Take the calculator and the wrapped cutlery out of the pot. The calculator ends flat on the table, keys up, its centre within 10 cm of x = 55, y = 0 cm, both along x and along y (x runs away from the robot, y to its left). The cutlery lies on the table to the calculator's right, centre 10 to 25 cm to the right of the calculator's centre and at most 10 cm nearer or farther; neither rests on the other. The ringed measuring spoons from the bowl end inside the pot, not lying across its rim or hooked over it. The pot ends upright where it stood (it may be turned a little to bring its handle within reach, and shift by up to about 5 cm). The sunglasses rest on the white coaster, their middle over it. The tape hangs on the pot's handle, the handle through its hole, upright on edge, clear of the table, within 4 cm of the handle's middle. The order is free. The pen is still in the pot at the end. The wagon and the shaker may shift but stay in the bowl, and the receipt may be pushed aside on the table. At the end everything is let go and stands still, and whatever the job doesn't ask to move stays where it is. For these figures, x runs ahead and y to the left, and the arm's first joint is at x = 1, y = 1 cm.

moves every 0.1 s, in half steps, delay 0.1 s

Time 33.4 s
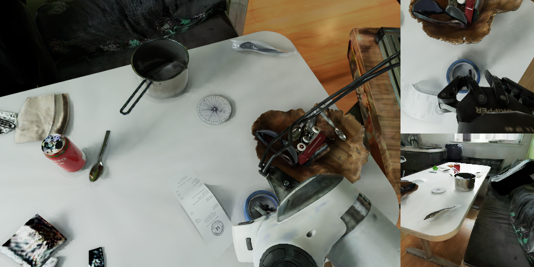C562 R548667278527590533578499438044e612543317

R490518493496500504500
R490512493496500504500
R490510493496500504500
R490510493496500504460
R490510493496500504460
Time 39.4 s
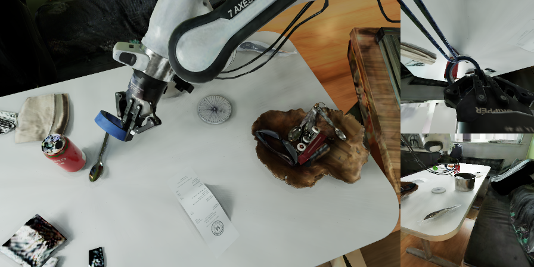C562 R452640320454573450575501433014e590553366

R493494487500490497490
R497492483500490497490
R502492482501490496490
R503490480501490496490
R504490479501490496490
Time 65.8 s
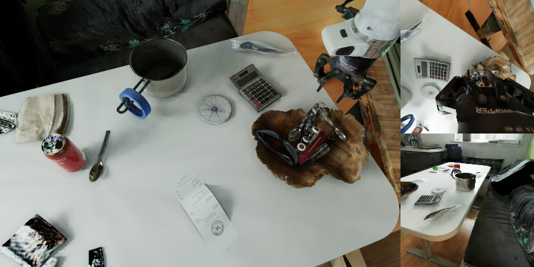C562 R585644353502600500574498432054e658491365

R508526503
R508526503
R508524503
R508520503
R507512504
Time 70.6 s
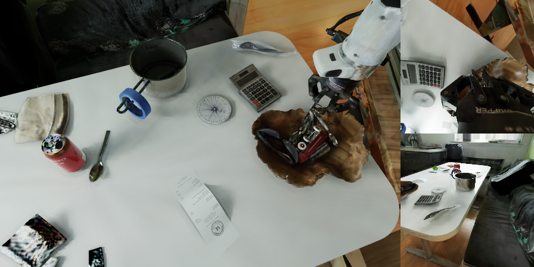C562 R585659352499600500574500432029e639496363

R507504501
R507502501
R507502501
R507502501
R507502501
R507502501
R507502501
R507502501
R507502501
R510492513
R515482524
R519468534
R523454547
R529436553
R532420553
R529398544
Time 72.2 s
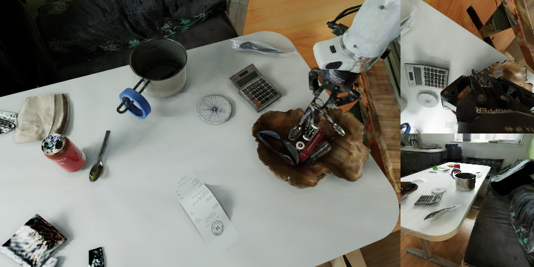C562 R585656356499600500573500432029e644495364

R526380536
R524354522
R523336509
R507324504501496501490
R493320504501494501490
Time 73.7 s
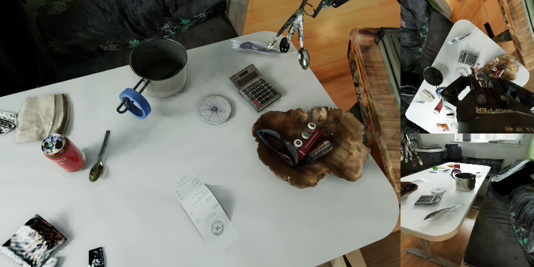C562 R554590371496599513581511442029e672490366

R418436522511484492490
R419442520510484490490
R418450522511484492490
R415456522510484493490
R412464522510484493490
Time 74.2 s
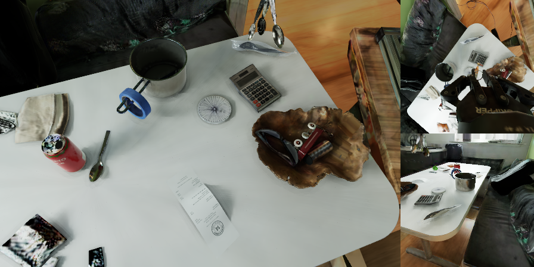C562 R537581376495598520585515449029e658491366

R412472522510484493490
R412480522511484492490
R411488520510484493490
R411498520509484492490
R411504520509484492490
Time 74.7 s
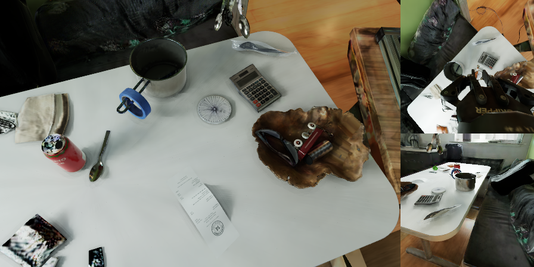C562 R520579382494596528588518456028e642495367

R413510520509486492490
R413516520507486493490
R418522519507486493490
R418526519507486493490
R418528519509486494490
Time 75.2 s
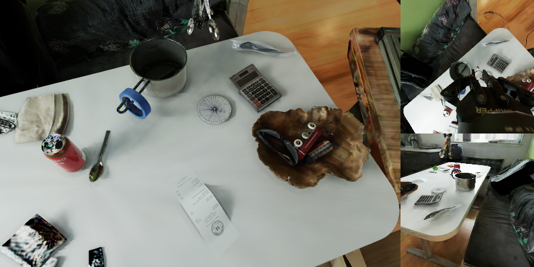C562 R503586387493594534591519464028e626503368

R418530519507486496490
R418530519507486496490
R416532517506486497490
R412532519506486497490
R412530519507486499490
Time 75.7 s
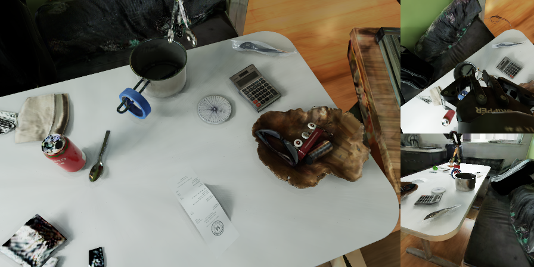C562 R489596391493592539593520470028e613514369

R433514512504488499490
R439512509504490499490
R445506506504490499490
R448502506504490499490
R459498504503492497490
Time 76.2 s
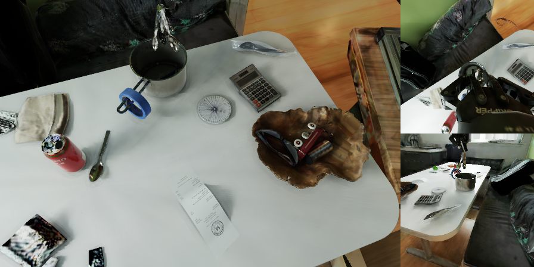C562 R478604394491590543595521476028e603525369

R466496505501492496490
R473492504501494496490
R477490505501494496490
R482488504501496496490
R486486503501496496490
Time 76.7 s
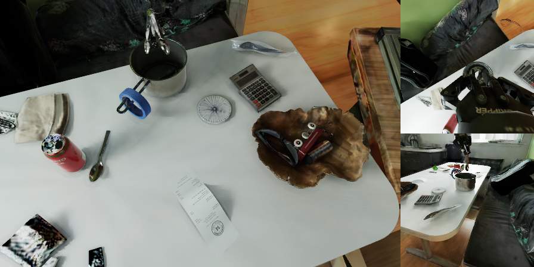C562 R471607396489589544595522479028e598533369

R487486504501496496490
R489486503500496494490
R491486503500496494490
R496482501499496496490
R500480500
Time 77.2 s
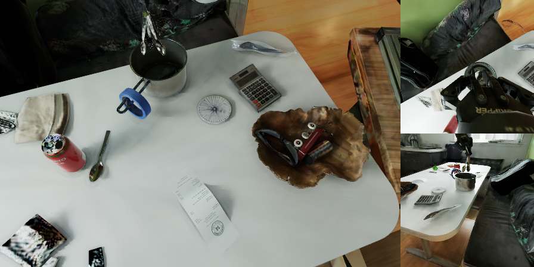C562 R468609396488588545595523480028e596537368

R503478500
R504476499
R506476500
R507480499
R506488497
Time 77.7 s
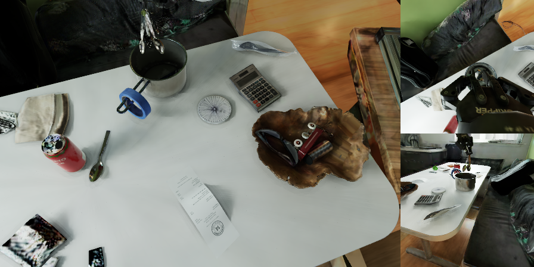C562 R468607397488588546596522482028e595538368

R506496494
R504500493
R504502493
R503502494
R503500497
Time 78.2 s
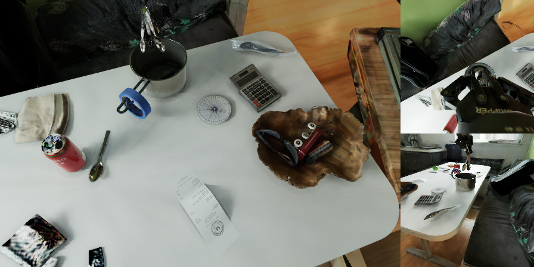C562 R468606397489589545596521482028e595538368

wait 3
R496524496
R492550491497500503490
R485578490494500503490
R478598488494500506490
R473608487491498508490
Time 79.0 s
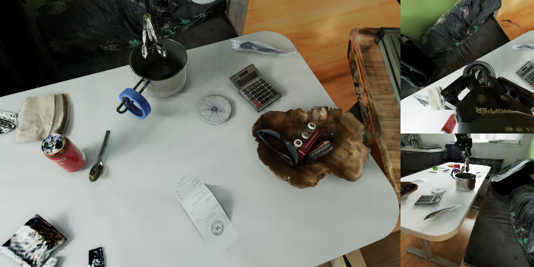C562 R469612395490590543596519482028e595540369

R472610486487498510490
R476608484483498508490
R479604484480498508490
R483598494480498508490
R489596506480498508490
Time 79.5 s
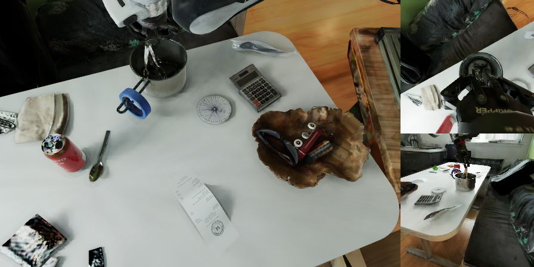C562 R466631391488593535596519482028e592547370

R493580524484498507490
R498566538489498506490
R497542531493498507490
R495538524494496506490
R496538518497496506490
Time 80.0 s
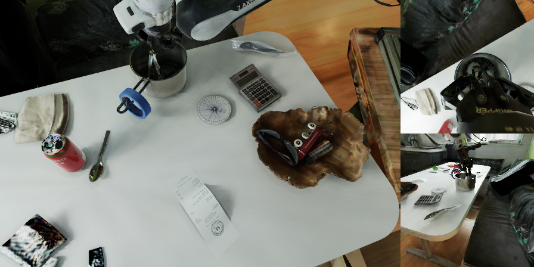C562 R467643396487595529596519480028e591551374

R497542517497496506490
R497542511
R498546513
R498548510
R499552507
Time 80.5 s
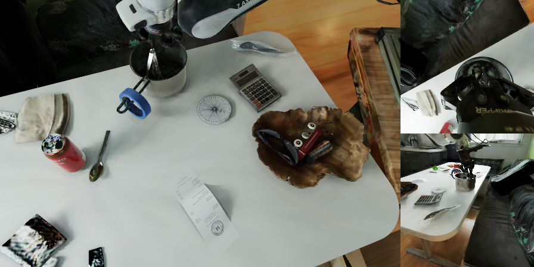C562 R466644399486595528596520481028e591551376

R499552507
R496550507
R500552508
R499552507
R501552504
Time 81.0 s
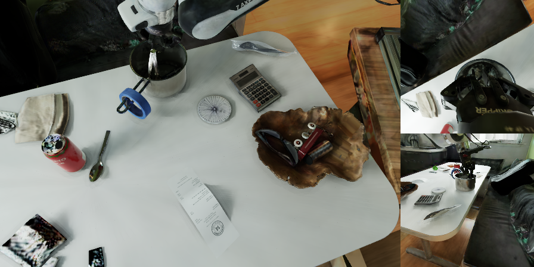C562 R466646401485595528596521481028e591552377

R501552501
R501552499499498499514
R500550497499498499514
R500550497499498499514
R499542499499498501507
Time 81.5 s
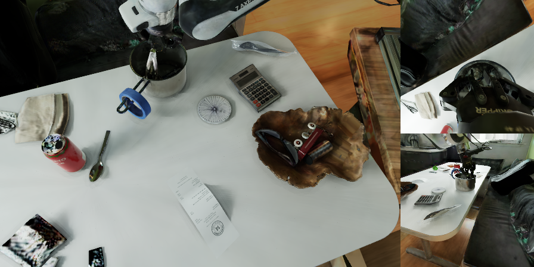C562 R467649401486595527596520481039e591553377

R489520500
R487498501
R487486504
R493484504
R497490503
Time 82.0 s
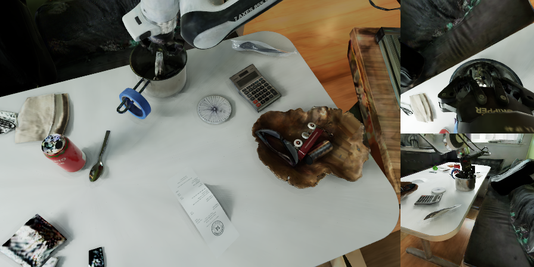C562 R466653401485595527596521481042e590556377

R503498503
R506502503
R506502503
R506502503
R504502501
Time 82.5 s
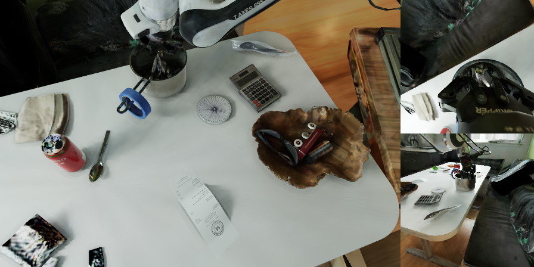C562 R465652401484595527596521481042e590556377

R506502500
R504502499
R504502499
hold
hold
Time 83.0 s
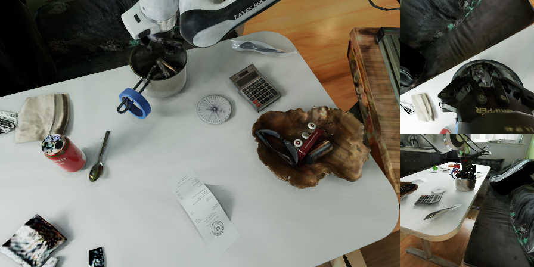C562 R466653401484595527596521481042e590556377

hold
hold
hold
hold
hold
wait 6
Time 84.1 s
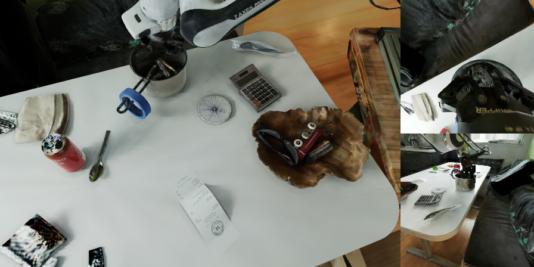C562 R466653401484595527596521482042e591555377

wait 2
R504472493
R507446485
R519412473
R527390465500500497500
R550402454500492494500
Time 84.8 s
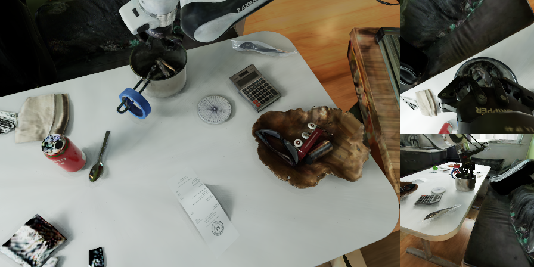C562 R466645399483595527596522482042e592550376

R571426447499486490500
R591462442499480487500
R598488438496474487500
R598502435494470489500
R596506435496468490500
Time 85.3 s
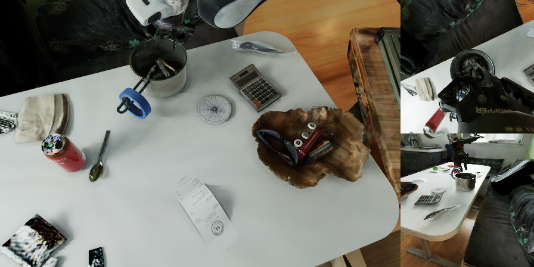C562 R476634389484596525598518492042e599532374

R594504436494466491500
R591500436494466491500
R588496439494466491500
R586494439494466494500
R583492436494464494500
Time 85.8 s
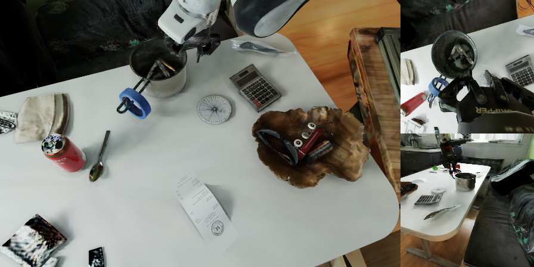C562 R492637378487597519599512510042e607520373

R581492437494464494500
R580492436494464494495
R577492436494466494495
R576492434494466494500
R573490434494466494500
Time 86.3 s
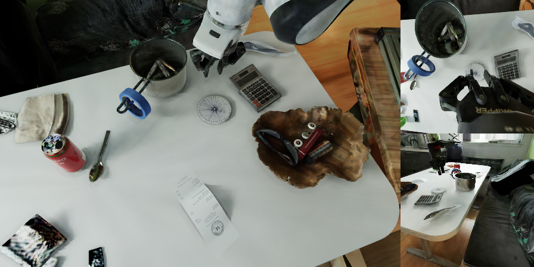C562 R508638367488598514595507530037e615512372

R571490436494466494500
R570488434493466496500
R569488436493466496500
R567488437494464497500
R567488437496464496500
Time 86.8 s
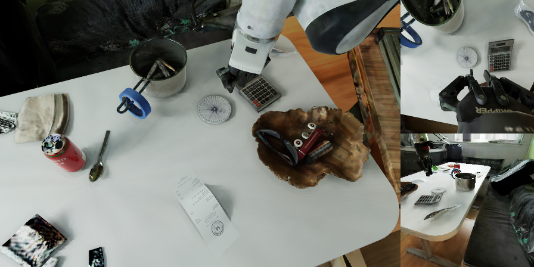C562 R523639356492599509588503548037e622506370

R566488436496464496500
R564488434494466497500
R562486434494466497500
R562486434494466497500
R560486436494466497500
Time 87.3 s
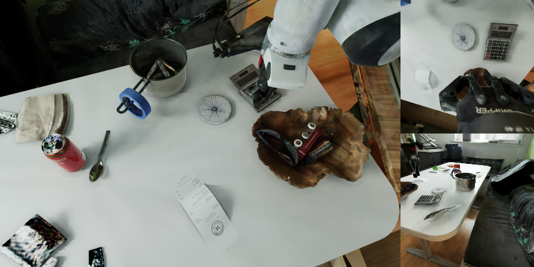C562 R539640345496600505577500564037e629501368

R560486436494464497500
R557484436494466497500
R535484452494474500500
R523494458496478501500
R515504463496480501500
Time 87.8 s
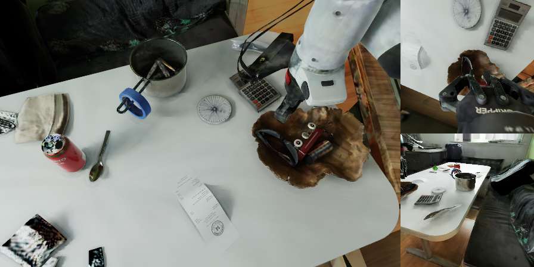C562 R553641335500600502564499576037e634498365

R512510463496480501500
R500506466496484501500
R490508470497488503500
R479510473496492504500
R475514474496492504500
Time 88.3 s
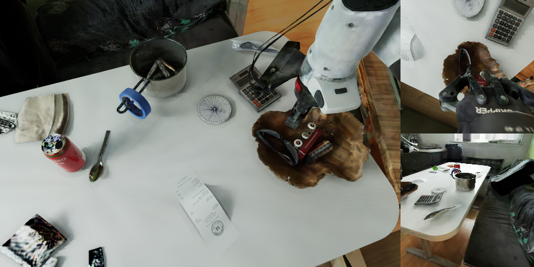C562 R558644333502600501559498580037e635498364

R473518476497492503500
R472518477497492503500
R469518477499494504500
R468518478499496504500
R468514478
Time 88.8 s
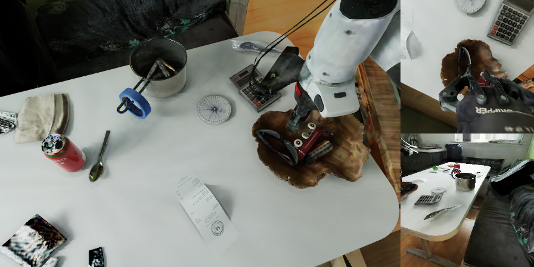C562 R559648333502600500558499581037e633499365

R468508476
R468502476
R468498476
R465496476
R466496477
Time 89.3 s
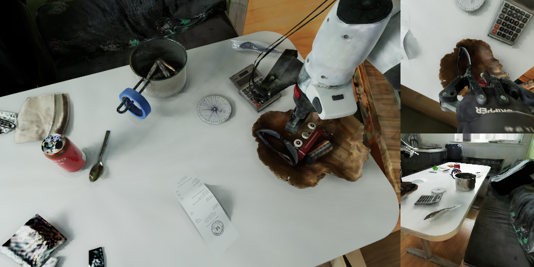C562 R559649333502600500558499582037e631500365

R471498478
R476500484
R486502491
R494502497
hold
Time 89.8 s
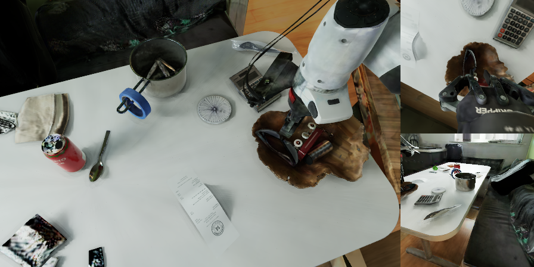C562 R555649330500600500557501582037e629501365

R503498503
R504498504
R504496504
R504496504
R504496504
R504496504
R504496504
R504496504
R504496504
R504496504
R503496503
R504498501
R503498500
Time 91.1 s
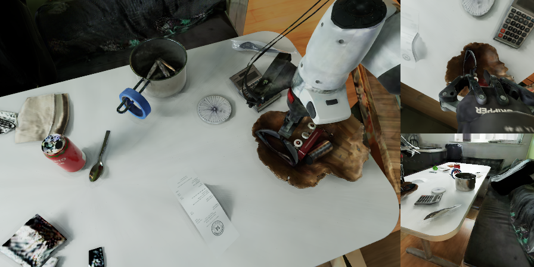C562 R555649330500600500557500582037e629501366

hold
hold
hold
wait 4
R496518499500504500500
R493536499500508500500
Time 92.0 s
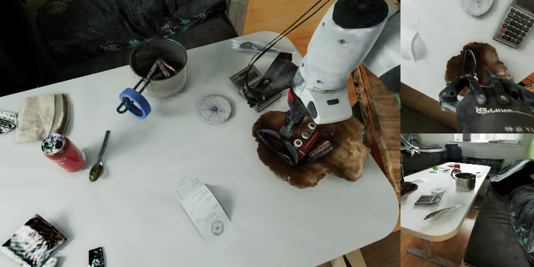C562 R555649330500600500557500582037e629501366

R492550497500508500500
R489560494497506500500
R485560490496506501500
R482550487496504501500
R478544486
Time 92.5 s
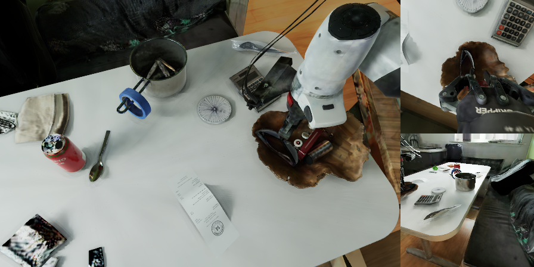C562 R557655331501600501560498580037e625503366

R478538486
R478536486
R479538487
R479538487
R480538488
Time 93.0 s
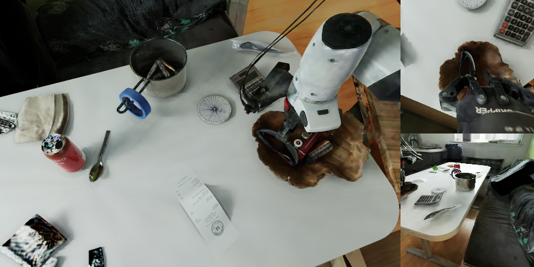C562 R556658331502600501561498579037e622506366

R482532487
R482528487
R480522488
R480520488
R482518490497500503463
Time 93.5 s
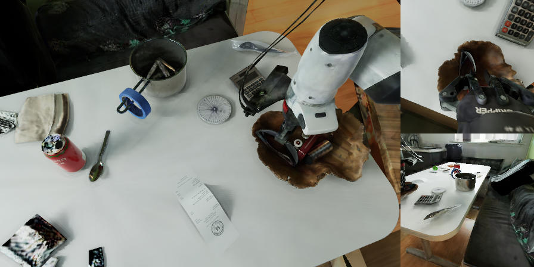C562 R556661331502600501561498579037e620507366

R482520490497500503463
R486518491497500503467
R490514493499500501477
R496508496499500501486
R499502499500500500495
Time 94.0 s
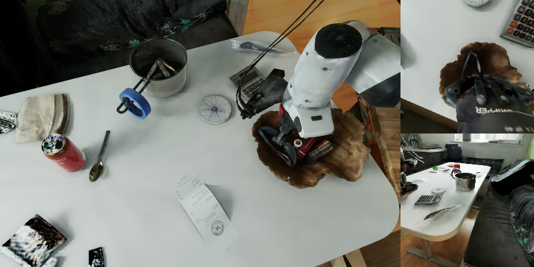C562 R554663330500600500561500579006e618509366

R500502500500500500495
R500502500500500500495
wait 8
R499476499
R497450497
R492418497
R492390500
R480388522499502496496
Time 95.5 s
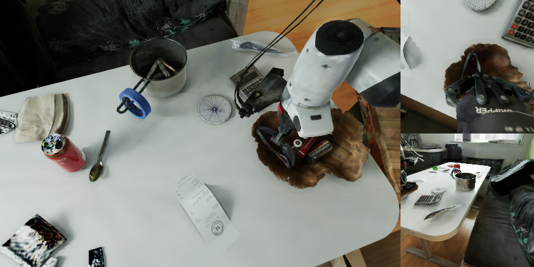C562 R552659328499600499562502579005e619508366

R470398543499504493496
R460432562496508490496
R454462567493508487496
R450484563492508486496
R446494559490508484496
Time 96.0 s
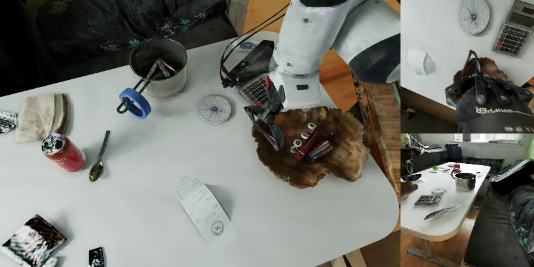C562 R542646336500600497567502574004e624504369

R441500554489510486496
R439502552487510484496
R436502552487510484496
R434500550486508486496
R433498549486508486496
